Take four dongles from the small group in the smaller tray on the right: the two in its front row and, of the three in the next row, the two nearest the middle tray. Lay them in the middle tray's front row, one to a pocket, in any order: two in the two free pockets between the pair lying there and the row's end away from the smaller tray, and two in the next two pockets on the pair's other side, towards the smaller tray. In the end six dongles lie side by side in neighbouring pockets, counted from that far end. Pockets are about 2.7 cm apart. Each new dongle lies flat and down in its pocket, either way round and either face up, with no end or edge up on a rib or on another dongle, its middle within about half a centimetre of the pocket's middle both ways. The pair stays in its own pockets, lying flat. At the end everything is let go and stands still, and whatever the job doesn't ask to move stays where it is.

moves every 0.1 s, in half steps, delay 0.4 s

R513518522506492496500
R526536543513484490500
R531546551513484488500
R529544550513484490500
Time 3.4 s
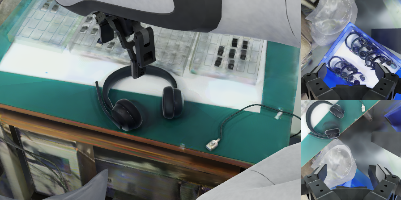C549 R494647393500600502555502417085e557564291 L390647328499600502550502413085e451565225

R529538552515482489500
R532540549515484489500
R528542548513484490500
R529540550514482491500
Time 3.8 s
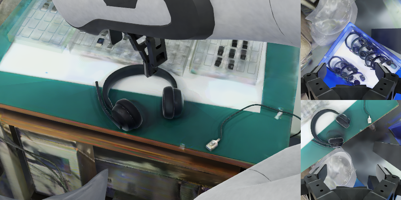C549 R499654401506599511565504424085e555562294 L390647328499600502550502413085e451565225

R529540550514482491500
R530544549513482488500
R529540550513482488500
R529538550515484489500
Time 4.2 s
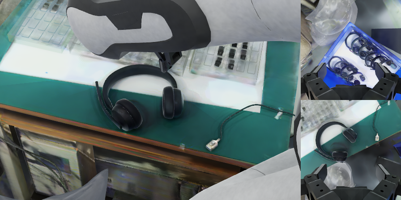C549 R505662412512597522574506433085e550560299 L390647328499600502550502413085e451565225

R530540549515484489500
R530542549515482489500
R527540552514484491500
R529542552514484491500
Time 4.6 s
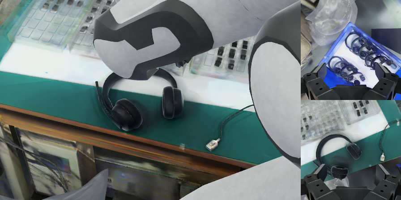C549 R512670422515593533583506444085e545558307 L390647328499600502550502413085e451565225

R527538552515484489500
R525536546513484490500
R515524532509490493500
R509516525509492495500
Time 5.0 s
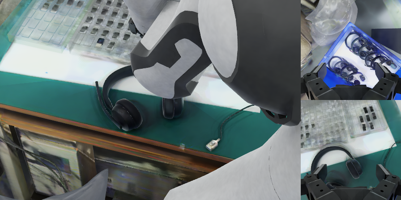C549 R518678431517588544589505455085e539556319 L390647328499600502550502413085e451565225

R508514523509492495500
R515520523506494496500
R511518522503494497500
R506512517505494498500
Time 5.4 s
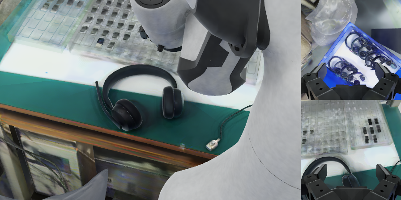C549 R521684438518583552593502464085e537557331 L390647328499600502550502413085e451565225

R506510513505496498500
R508510512503496497500
R506510513503496497500
R506508513
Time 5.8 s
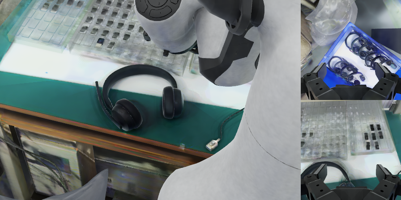C549 R524687442518581555595501467085e537558337 L390647328499600502550502413085e451565225

R506508511503496499500
R504504506
hold
hold
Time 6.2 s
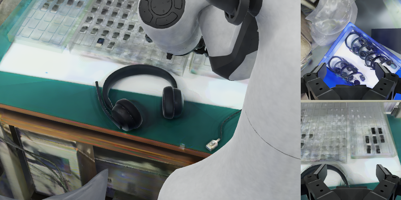C549 R525689444518579558595500470085e538558340 L390647328499600502550502413085e451565225

hold
R522514515500500500460
R544528530500500500460
R544530530500500500460
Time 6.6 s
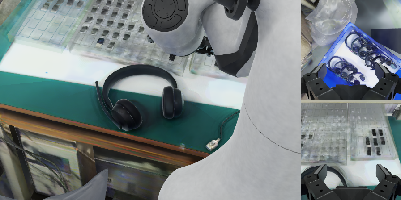C549 R525689445518579559596500472085e538559343 L390647328499600502550502413085e451565225

R539528531499500502460
R537524532502500501460
R538524528500500500469
R538526528498500499478
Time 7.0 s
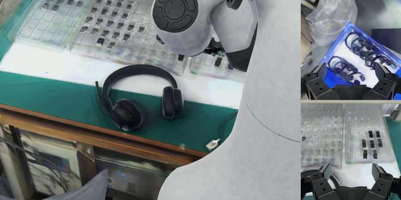C549 R531693448518579559596500471067e539560347 L390647328499600502550502413085e451565225

R531518525500500500489
R533520526
R526518517
R509516516
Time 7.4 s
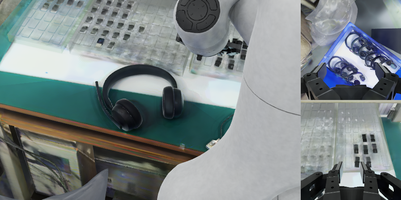C549 R540698454518579558596500471022e542564356 L390647328499600502550502413085e451565225

R499516513
R499520513
R503516510
R503512510
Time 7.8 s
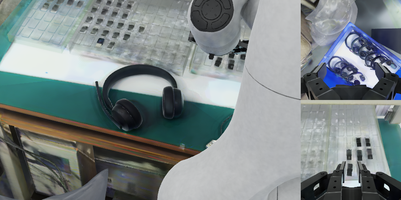C549 R545702458518579558596500471021e544567362 L390647328499600502550502413085e451565225

R503512510
R501514509
R501512509
R500506506
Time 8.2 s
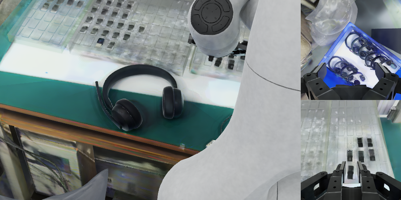C549 R545705460518579558596500471021e545569365 L390647328499600502550502413085e451565225

R500502504
hold
hold
hold
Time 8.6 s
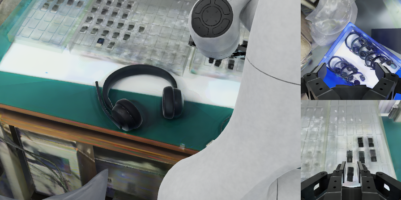C549 R546708461518579558596500471021e546570367 L390647328499600502550502413085e451565225

R497504501
R496506500502498501500
R497508503
R499508504
R501508503
R501508503
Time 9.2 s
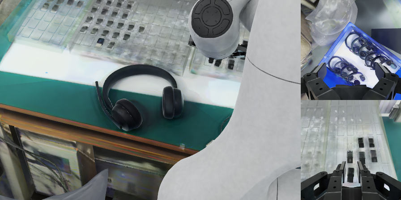C549 R545708461518579559596500471021e546571368 L390647328499600502550502413085e451565225

R501506503
R501506503
R499506502
R499508502
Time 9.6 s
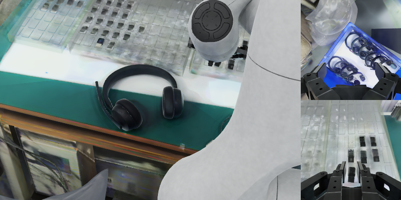C549 R545710461517579559596500472021e546572369 L390647328499600502550502413085e451565225

R500508504
R500500500
hold
hold
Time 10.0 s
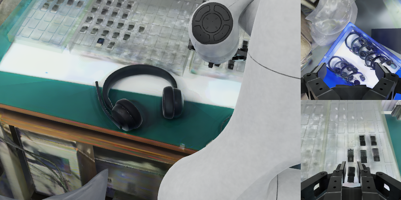C549 R545711462517579559596500472021e547572369 L390647328499600502550502413085e451565225

hold
R500502500500500500479
R500502500500500500479
R498502499500500500483
R498502499500500500487
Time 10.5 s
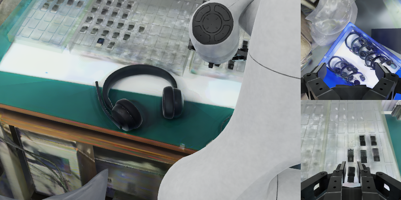C549 R545711462517579559596500472021e547572369 L390647328499600502550502413085e451565225

R498502499500500500487
R498502499500500500487
hold
R499484497
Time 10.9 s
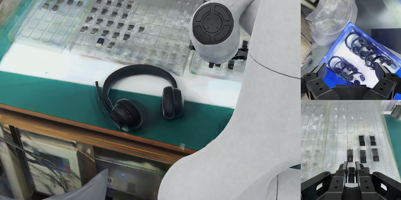C549 R546711462517579559596500472013e546572368 L390647328499600502550502413085e451565225

R497468497
R487458499
R478464502
R454478508
R439482512
R433480516
R436488515
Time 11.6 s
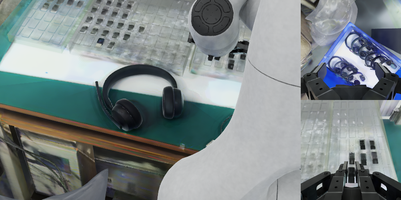C549 R543704462517579560596501472013e544569365 L390647328499600502550502413085e451565225

R438496514
R438500516
R435500517
R434500519
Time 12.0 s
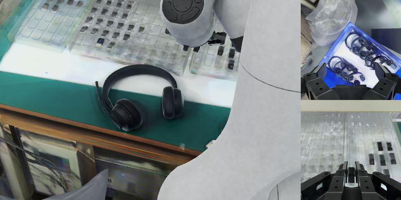C549 R529701465517579559596501472013e540569365 L390647328499600502550502413085e451565225

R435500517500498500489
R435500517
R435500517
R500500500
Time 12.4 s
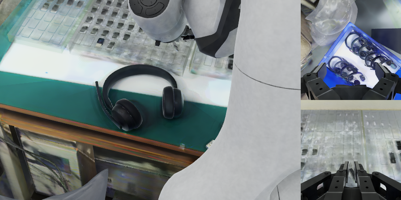C549 R516701468517579559596500472003e536570366 L390647328499600502550502413085e451565225

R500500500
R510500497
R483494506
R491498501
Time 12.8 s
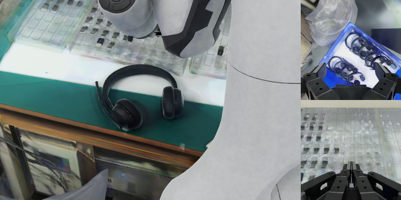C549 R504701470517578560596500473001e532571368 L390647328499600502550502413085e451565225

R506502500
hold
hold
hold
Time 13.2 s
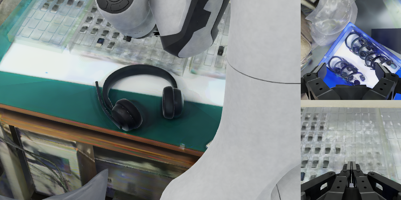C549 R505701470517578560596500473001e532571368 L390647328499600502550502413085e451565225

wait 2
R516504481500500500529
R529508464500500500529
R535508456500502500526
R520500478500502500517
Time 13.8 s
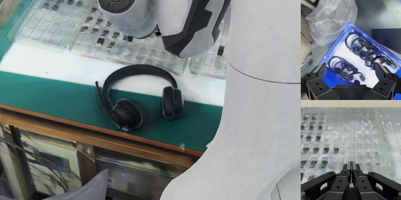C549 R506701470517579560596500473001e532571368 L390647328499600502550502413085e451565225

R512500485500500500507
R513502484
R518504477
R516500483
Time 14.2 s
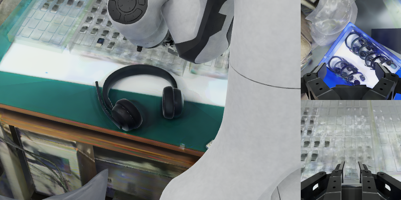C549 R511703464517579559596500472031e534570366 L390647328499600502550502413085e451565225

R511500487
R509502488
R510500487
R510500487
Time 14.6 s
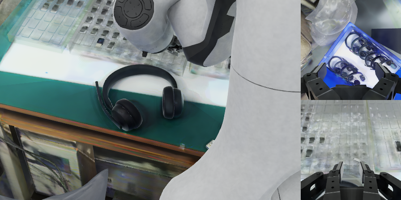C549 R514704461517579559596500472030e534569364 L390647328499600502550502413085e451565225

R510500491503502499500
R506500496
hold
hold
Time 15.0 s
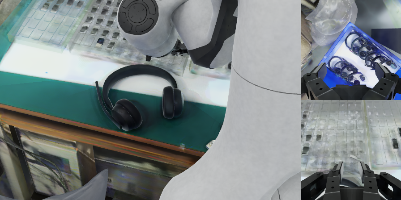C549 R515704458517579559596500472030e534568364 L390647328499600502550502413085e451565225

hold
hold
R503498499500484500470
R504498500500470500470
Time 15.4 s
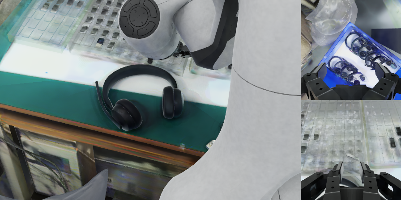C549 R516704458518579559596500471030e535568363 L390647328499600502550502413085e451565225

R510498502499464502473
R509500506499464502484
R499502504499462502494
R501502503499464502500
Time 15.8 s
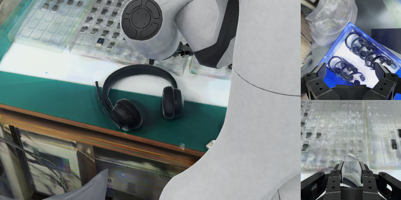C549 R516704457512578561598499482017e536568363 L390647328499600502550502413085e451565225

R506500502499464502500
R504500501499464502500
R503502503499464502499e621530514
R507504503499464502499e639542512
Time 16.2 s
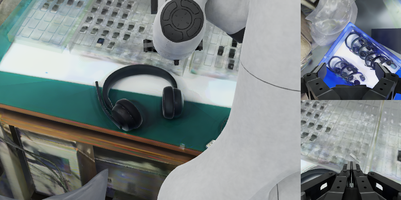C549 R517704458498579562600499505001e541569365 L390647328499600502550502413085e451565225

R509502504499462502499e631550511
R504498506500462504499
R497498501499462502499
R495496502499462502499
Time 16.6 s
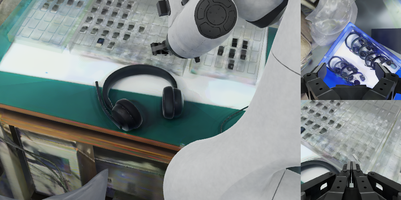C549 R519704458481579558594498534001e557574367 L390647328499600502550502413085e451565225

R503498503499464502499
R507500503499464502499
R504502500499464502499
R504500501499464502499
